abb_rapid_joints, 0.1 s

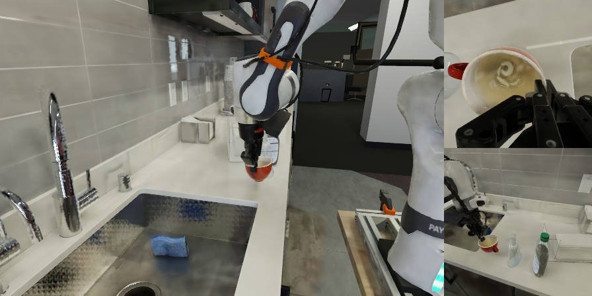R joints 18 10 -49 -145 -8 155 -12, 385 -278 96, -6 -19 -98, 21 96 -20, 6. Camera 287 548 427, 23 -93 -30, -97 -24 0
MoveAbsJ [17.7,9.6,-49.2,-144.9,-7.6,155.1,-11.7], vmax, fine, tool0;
g_MoveTo 6.2;

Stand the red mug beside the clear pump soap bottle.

MoveAbsJ [13.4,11.7,-45.2,-145.9,-0.6,158.9,-20.0], vmax, fine, tool0;
g_MoveTo 0.0;
